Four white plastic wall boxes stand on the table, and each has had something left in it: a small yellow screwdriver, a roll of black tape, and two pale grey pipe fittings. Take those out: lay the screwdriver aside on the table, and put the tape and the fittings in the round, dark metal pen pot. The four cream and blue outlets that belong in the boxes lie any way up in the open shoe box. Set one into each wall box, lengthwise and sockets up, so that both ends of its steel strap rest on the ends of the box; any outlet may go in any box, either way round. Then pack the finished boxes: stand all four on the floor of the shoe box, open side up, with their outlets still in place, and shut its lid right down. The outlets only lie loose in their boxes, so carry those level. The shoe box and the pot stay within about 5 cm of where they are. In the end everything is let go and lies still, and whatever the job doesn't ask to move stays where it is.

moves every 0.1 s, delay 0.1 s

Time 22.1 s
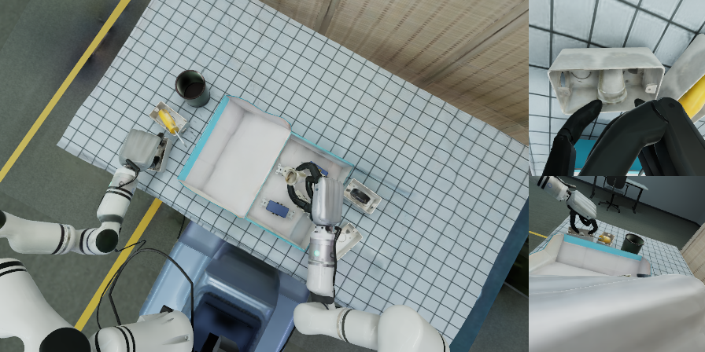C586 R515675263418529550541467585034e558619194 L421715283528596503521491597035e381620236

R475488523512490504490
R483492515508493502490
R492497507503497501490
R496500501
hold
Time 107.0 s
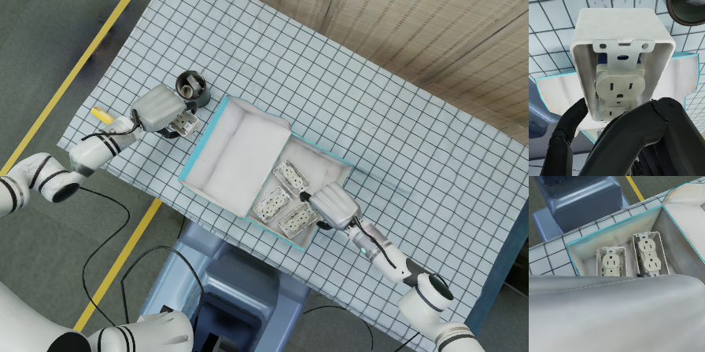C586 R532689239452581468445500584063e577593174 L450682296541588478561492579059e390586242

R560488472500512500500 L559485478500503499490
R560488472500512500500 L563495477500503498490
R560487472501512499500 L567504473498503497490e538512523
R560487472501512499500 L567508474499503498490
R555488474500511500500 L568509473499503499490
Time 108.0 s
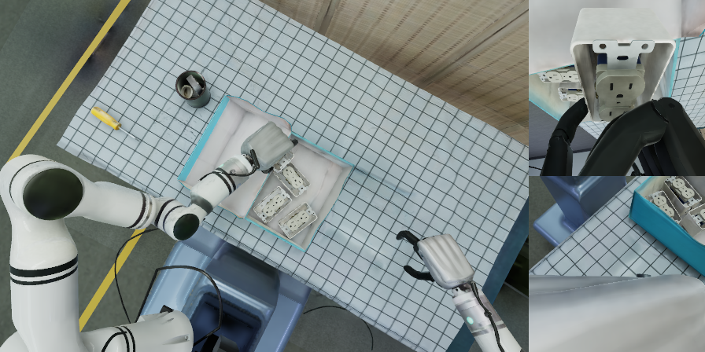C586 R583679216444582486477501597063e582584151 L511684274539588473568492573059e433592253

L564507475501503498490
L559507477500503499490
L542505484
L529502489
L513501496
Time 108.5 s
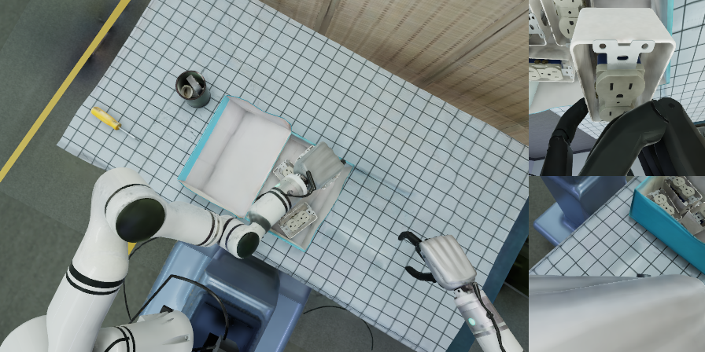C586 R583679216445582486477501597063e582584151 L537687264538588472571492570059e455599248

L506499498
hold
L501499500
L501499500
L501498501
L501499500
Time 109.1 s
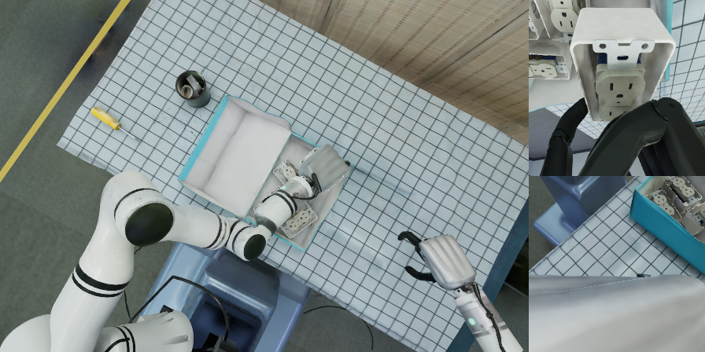C586 R583679216444582486477501597063e582584151 L540688263538588472571492570059e458601246

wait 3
L502511500
L504523500
L507535500
L510539501
L506540499
L500541499
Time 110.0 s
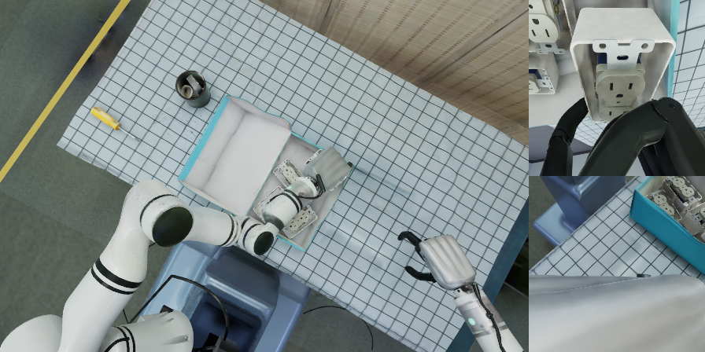C586 R583679216444582486477501597063e582584151 L544700263539588473571490570059e461612244

L497539499
L497536499
L497525499
L497517499
L498508500
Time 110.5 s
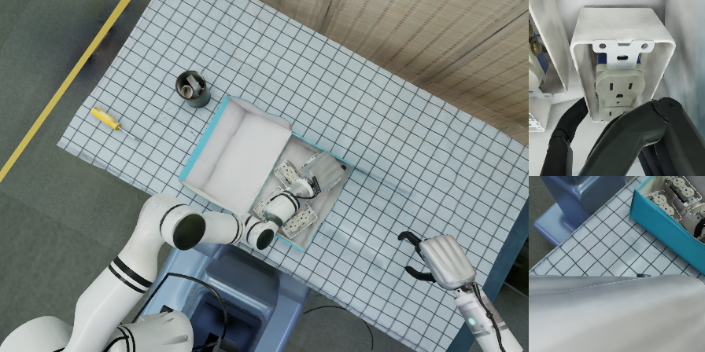C586 R583679216444582486477501597063e582584151 L544715263539588472571491570059e462625240

L498504500
L498502501
L498502501
L498502500
L498502500
L498502500
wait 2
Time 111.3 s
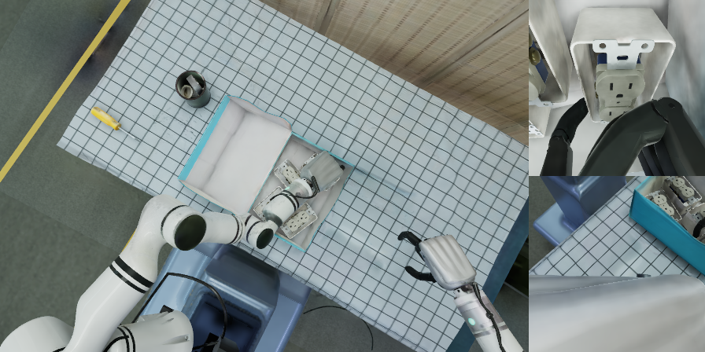C586 R583679216444582486477501597064e582584151 L544716263539588472571491570059e462626239

hold
hold
L500500500500500499519
L500500500500500499519
L500500501500500500514
L500500500500500500505
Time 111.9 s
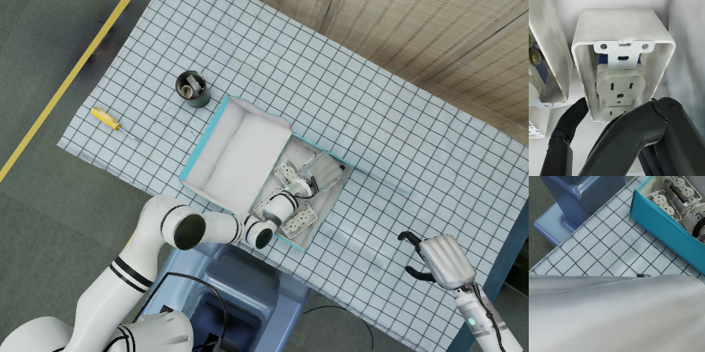C586 R583679216444582486477501597064e582584151 L544716263539588472571491570064e462626240

hold
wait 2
L500489500
L500478500
L502458501
L502444501
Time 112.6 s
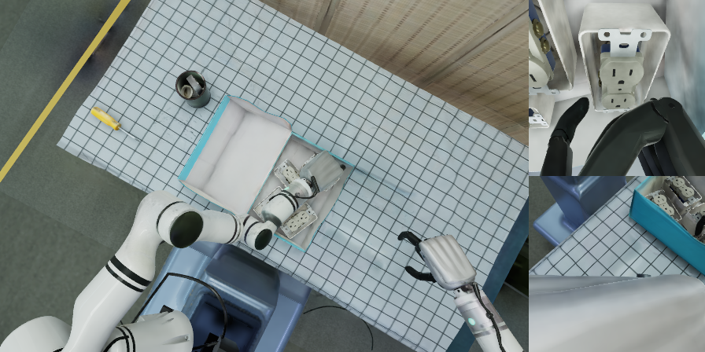C586 R583679216444582486477501597064e582584151 L543711263538588472571492570065e460622242

L484453508498497495500
L465470514496493491500
L444491521493490490521
L438498523493489489521
L432503526492488489511
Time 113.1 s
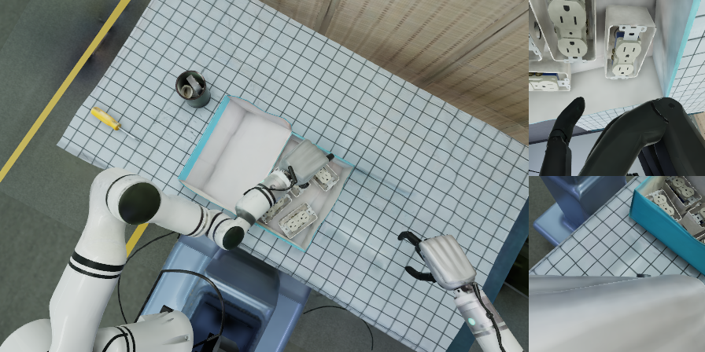C586 R583679216444582486477501597064e582584151 L529695268553580470563488577079e445611251

L433503525492488488500
L432503525493488489500
L432503524492488489500
L432503524492488489500
L432504524493488489500
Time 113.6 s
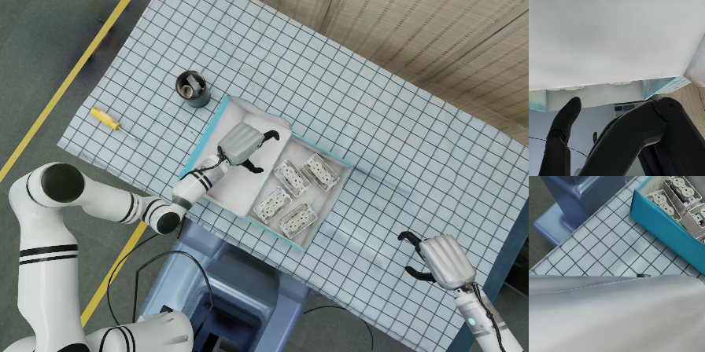C586 R583679216444582486477501597064e582584151 L497694279575560472543488589083e413615253

L432504524493488489500
L431505524493489490500
L432505524493489490500
L432505524494489490500
L435507522494489491500
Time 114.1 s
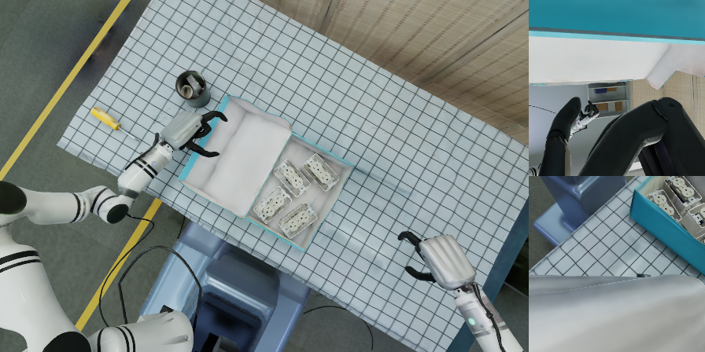C586 R583679216444582486477501597064e582584151 L465695290591536481522494597083e391617244

L437509521494490492500
L458528514496493495500
L477548508499497499500
L500549500
L510542500
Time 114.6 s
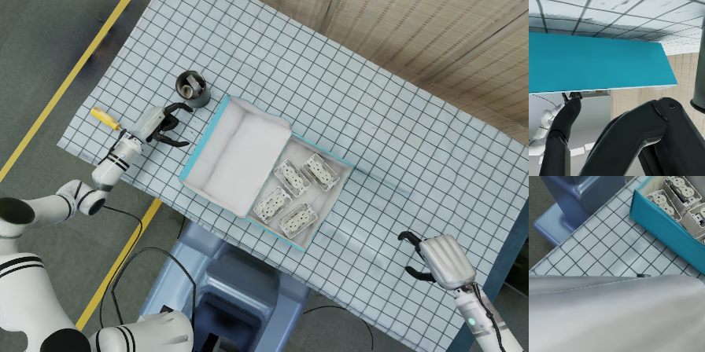C586 R583679216444582486477501597064e582584151 L444707298597524491509500600083e387628238

L516528500
L518518500
L511508501
L504502501
hold
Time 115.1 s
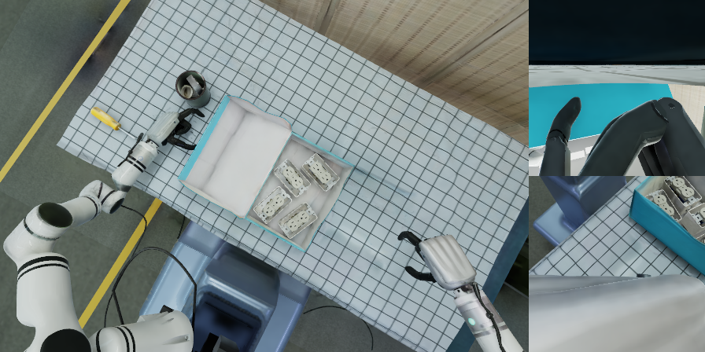C586 R583679216444582486477501597064e582584151 L450718298596525490510500599083e394640236

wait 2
L508500503
L516500505
L522501504
L523501503
L514490503500501499500
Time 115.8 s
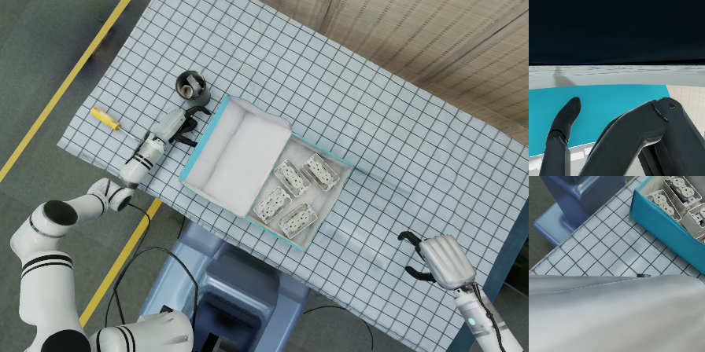C586 R583679216444582486477501597064e582584151 L455718300596525491510500600083e396640237

L505479503501503500500
L497471505502503501500
L497467504502503500500
L499462503502504500500
L501458502502505501500
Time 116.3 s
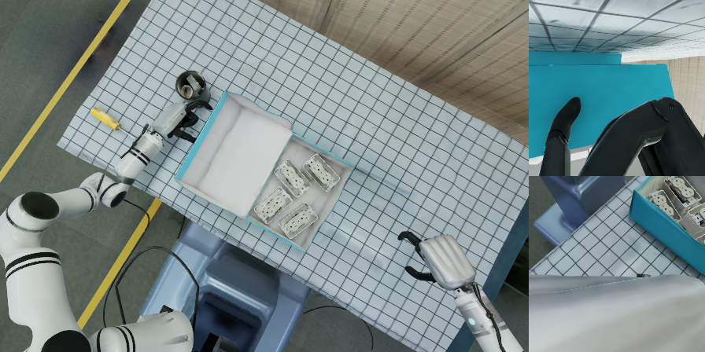C586 R583679216444582486477501597064e582584151 L457707301596525487514499599083e393630241

L506452499502505501500
L509448497503506501500
L516445493503506501500
L521444490504507501500
L528444486503507500500
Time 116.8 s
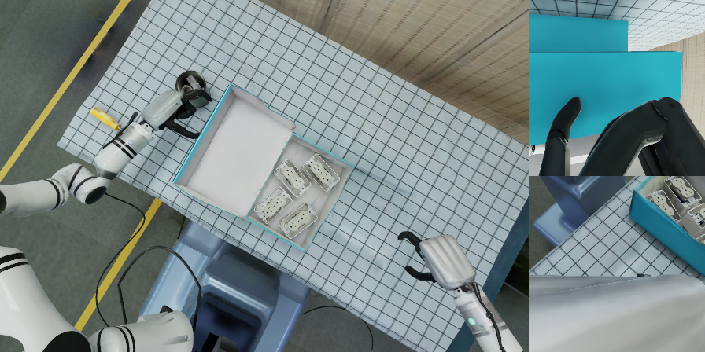C586 R583679216444582486477501597064e582584151 L461683299594528479523495597084e389608244

L532449483503507501500
L538453480505509502500
L541458477507510504500
L545464474508511504500
L548469472508511504500
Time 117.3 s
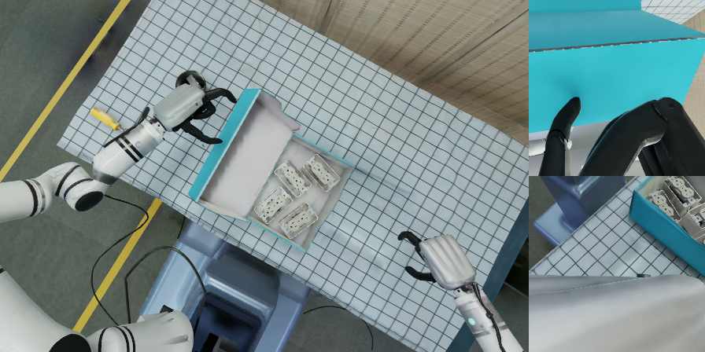C586 R583679216444582486477501597064e582584151 L479659291588536469537487592084e393588244

L551476470508512504500
L552481468508512504500
L553489467509512503500
L553495465509512502500
L553503465509512504500
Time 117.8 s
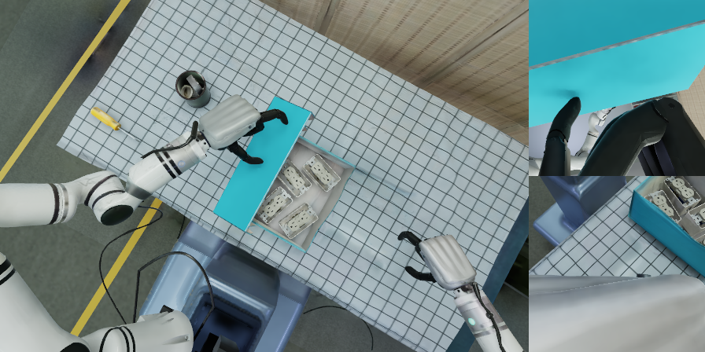C586 R583679216444582486477501597064e582584151 L504648277578548461556474579084e406582248

L552510465510511506500
L551518465511510510500
L549524467511509513500
L545532469511508515500
L542537470511507516500
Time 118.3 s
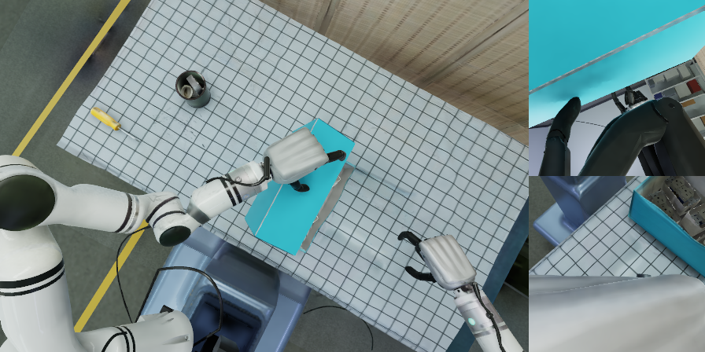C586 R583679216444582486477501597064e582584151 L530654261563568461572469561084e431585251

L537543473511507516500
L532546475511506516500
L525546480510505515500
L522544483509505514500
L518539487508504512500
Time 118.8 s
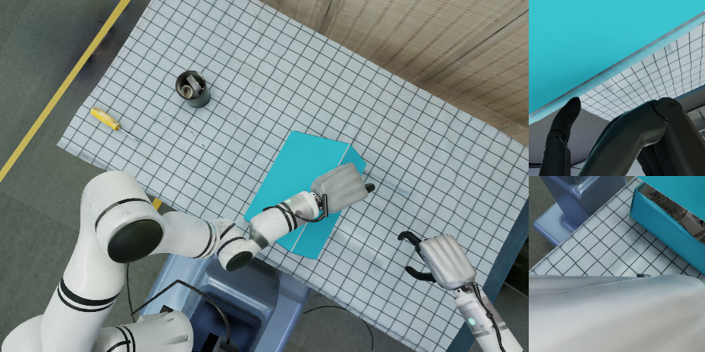C586 R583679216444582486477501597064e582584151 L547674251538588472585479548084e459590243

L515536488508503510500
L510534491507503509500
L508533492507503509500
L509522493505501507500
L511512491502501503500
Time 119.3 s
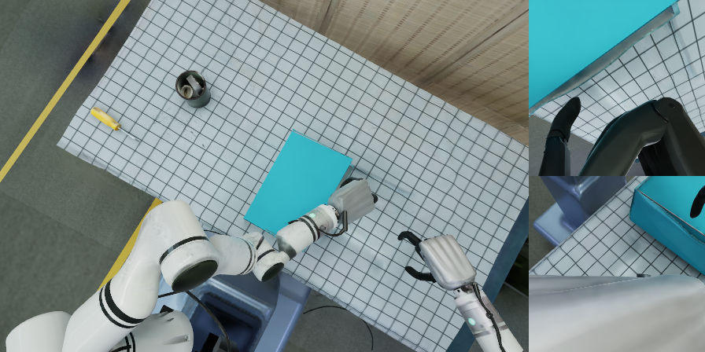C586 R583679216444582486477501597064e582584151 L553691246521596482590488542084e473597233

L510496494
L506486496
L500468501499499499500
L493458504498498498500
L474459517495493494500
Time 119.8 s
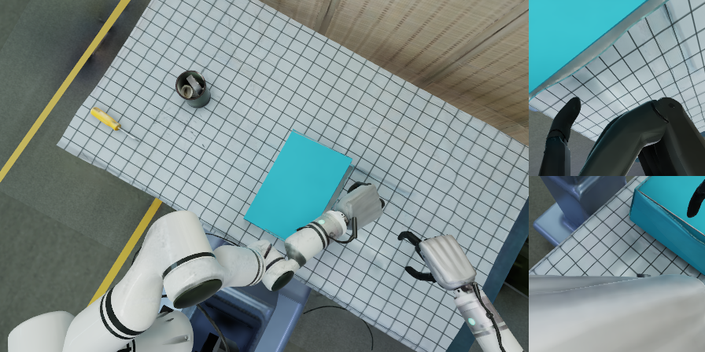C586 R583679216444582486477501597064e582584151 L555685245520596482590490543084e473593231

L457464526491490490500
L445470534489487489500
L445469534489486489500
L449471531490488490500
L453474529491489490500e439489519
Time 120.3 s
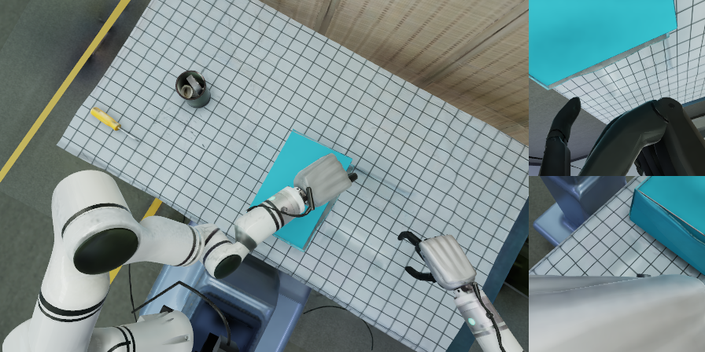C586 R583679216444582486477501597064e582584151 L534668257540587472578484561084e452581244

L465482522493492493500e454494512
L476488515495494496500
L490494506498498498500
L497498502
hold
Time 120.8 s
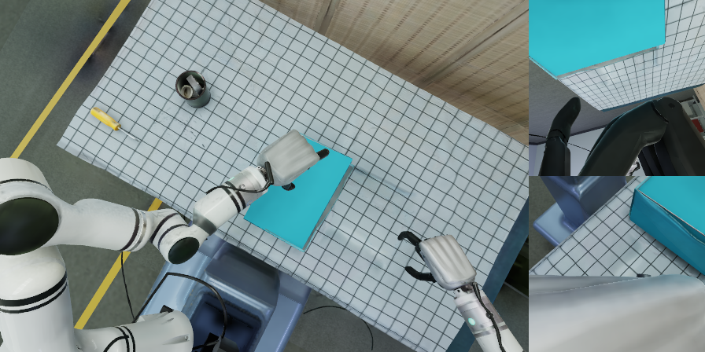C586 R583679216444582486477501597064e582584151 L521661265551580469570483570084e434577248

hold
hold
hold
hold
hold
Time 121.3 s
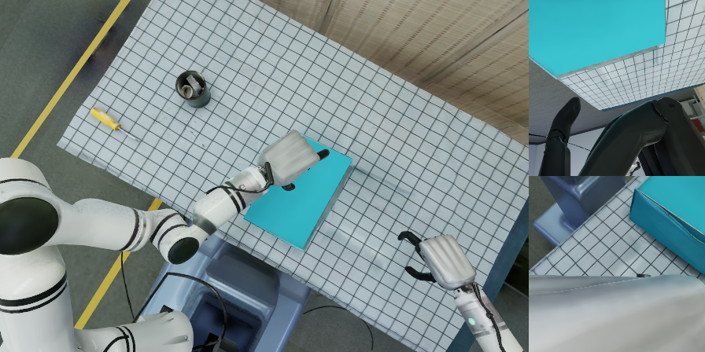C586 R583679216444582486477501597064e582584151 L521661264551580469570483570084e434577248

hold
hold
hold
hold
hold
